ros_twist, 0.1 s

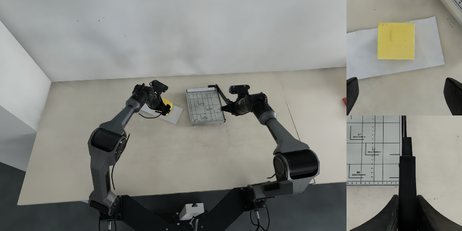R 360 -269 177, 40 2 -92, 1 -100 -2, 17. L 430 83 131, 28 -21 -94, -62 -78 -1, 94. Camera -101 47 988, 48 -3 -87, -7 -100 0

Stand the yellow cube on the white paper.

right_twist: {linear: {x: -0.076, y: -0.002, z: -0.188}, angular: {x: -0.01, y: 0.15, z: 0.03}}
right_gripper: {position: 0.012}
left_twist: {linear: {x: 0.006, y: -0.003, z: 0.000}, angular: {x: 0.00, y: 0.00, z: 0.00}}
left_gripper: {position: 0.095}
